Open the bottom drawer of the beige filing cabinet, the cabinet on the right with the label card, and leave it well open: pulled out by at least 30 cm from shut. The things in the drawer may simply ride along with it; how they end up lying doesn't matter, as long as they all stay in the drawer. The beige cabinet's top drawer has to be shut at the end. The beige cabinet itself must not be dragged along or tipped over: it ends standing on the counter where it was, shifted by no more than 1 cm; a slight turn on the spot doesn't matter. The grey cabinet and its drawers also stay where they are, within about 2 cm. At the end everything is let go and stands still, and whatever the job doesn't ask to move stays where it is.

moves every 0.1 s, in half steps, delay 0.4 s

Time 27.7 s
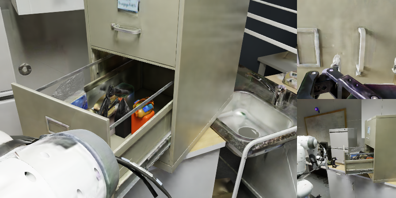C529 R436651406553502585499600498081e473564305

hold
hold
hold
R500504503
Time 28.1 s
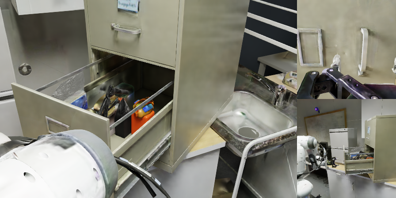C529 R436649405553500585500600500081e473564305

R500504503
R500504503
R500504503
R500504503
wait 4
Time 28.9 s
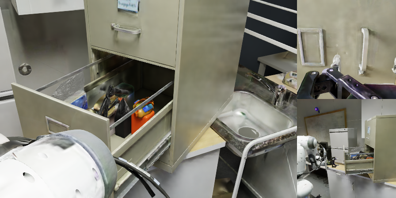C529 R436649405553500585500600500081e473564305

hold
hold
hold
hold
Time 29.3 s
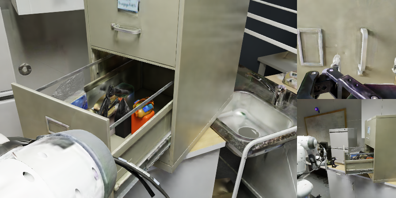C529 R436650405553500585501600500081e473564305

hold
hold
hold
hold
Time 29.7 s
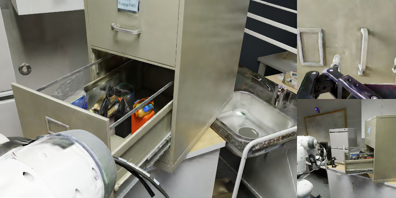C529 R436649405553500585500600500081e473564305

hold
hold
hold
hold
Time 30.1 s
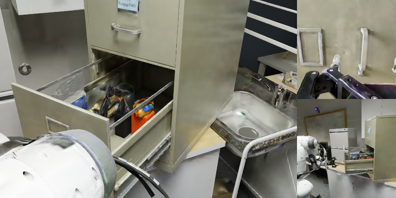C529 R436650405553500585500600500081e473564305

done
